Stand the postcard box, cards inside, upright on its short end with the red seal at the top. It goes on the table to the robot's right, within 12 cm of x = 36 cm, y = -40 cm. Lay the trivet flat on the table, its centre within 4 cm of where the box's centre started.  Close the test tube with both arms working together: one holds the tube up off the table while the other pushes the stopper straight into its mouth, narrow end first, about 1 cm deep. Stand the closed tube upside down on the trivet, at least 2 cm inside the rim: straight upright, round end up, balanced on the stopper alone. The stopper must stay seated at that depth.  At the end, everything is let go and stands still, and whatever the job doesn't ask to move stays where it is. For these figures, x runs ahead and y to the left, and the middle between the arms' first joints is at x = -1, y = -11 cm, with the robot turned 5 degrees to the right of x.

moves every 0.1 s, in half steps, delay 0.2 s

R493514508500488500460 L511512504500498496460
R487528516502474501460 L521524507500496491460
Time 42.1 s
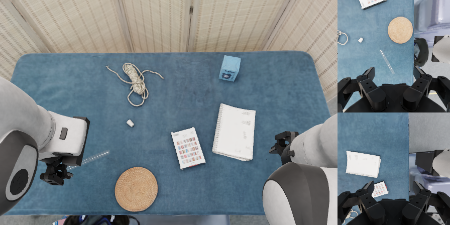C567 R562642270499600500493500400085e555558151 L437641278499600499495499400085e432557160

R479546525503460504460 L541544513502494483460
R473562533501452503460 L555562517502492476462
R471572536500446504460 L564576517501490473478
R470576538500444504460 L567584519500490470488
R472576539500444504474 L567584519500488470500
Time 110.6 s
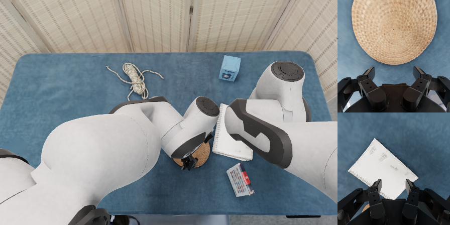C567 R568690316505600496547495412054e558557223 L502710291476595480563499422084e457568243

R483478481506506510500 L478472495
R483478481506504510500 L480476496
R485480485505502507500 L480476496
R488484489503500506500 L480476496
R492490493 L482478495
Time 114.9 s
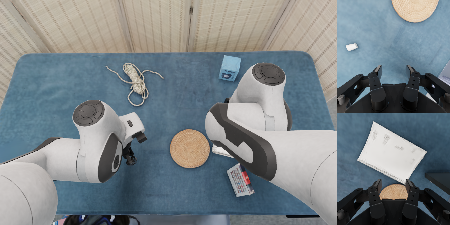C567 R548687315499600500523501403053e554556220 L460694293510599499550494413054e438551213

R441504515497530498500 L427490483512506491500
R434504516497530498500 L426494482512506491500
R427504517497532498500 L427498483511506488500
R414504519497538498500 L418504482513508484500
R430502514497530496500 L436502483510506490500
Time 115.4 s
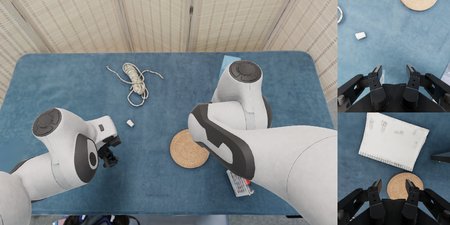C567 R537687318499600501506501400053e551557222 L447694294519598504546495411054e435550211

R428502515497528496500 L438510484509506491500
R425502516497530496500 L444516485509506491500
R417502518497534496500 L439524487509508489500
R430502516497528496500 L448526487505506491500
R427504517497528496500 L451532489503506490500
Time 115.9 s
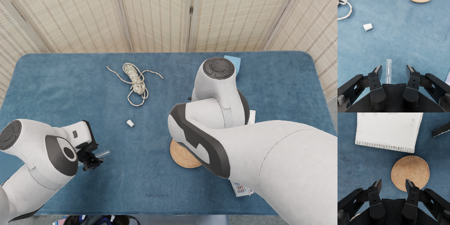C567 R521687320499600501486500401053e547559225 L432696293528595512542499409054e432551212

R423504519497530496500 L457532495503504490500
R416502520497534496500 L457534499504506489500
R429502518497528496500 L465530501502504492500
R424502517497528496500 L481522501501504494500
R421502518497530496500 L495512502
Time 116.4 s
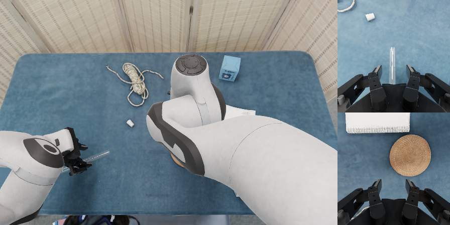C567 R506688322499600500470500405053e541562228 L422701291532593515540501408054e430552216

R413502521499534497500 L506506501
R428502519499528497500 L509502500
R423506519497528496500 L507500499
R421510518497530496500 L508500498
R412512522497532496500 L505500498
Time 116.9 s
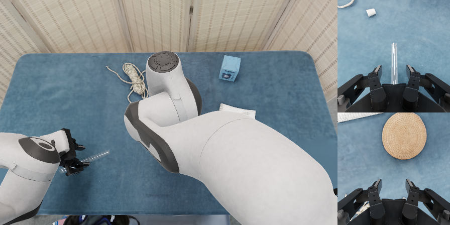C567 R491688324499600501456500410053e535565231 L421702292533593515540501408054e429553219

R430512519499526497500
R428520519499526497500
R428526519499528497500
R424530522497530496500
R419540522497528496500
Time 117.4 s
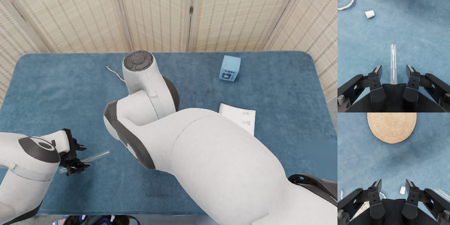C567 R478690326498600500444499417053e529570235 L422702292534593515539500408054e429553219

R423544524497526496500
R433542522500524496500
R450534520500520496500
R460526519500518496500
R470518518500516496500
